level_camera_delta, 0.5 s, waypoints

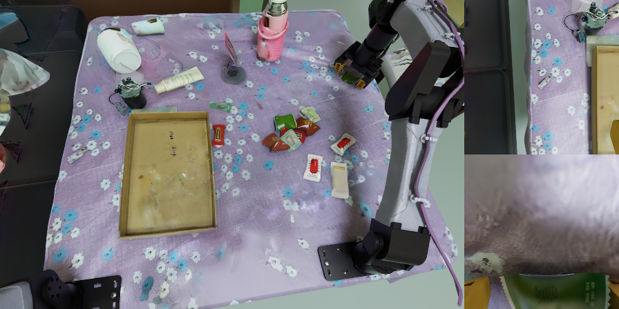R 401 545 537, 2 100 9, 70 5 -71, 65. L -364 240 201, -5 87 49, 99 0 11, 93. Camera 559, 5 90 42, 100 -5 0

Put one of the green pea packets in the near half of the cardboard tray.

R500499497498500500489 L500500500
